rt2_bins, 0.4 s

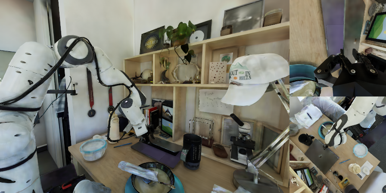R 610 -31 116, 57 5 -82, 81 13 57, 36. Camera 95 -559 500, 65 75 -12, 75 -66 -1

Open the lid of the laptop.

0 153 132 158 131 112 128 165
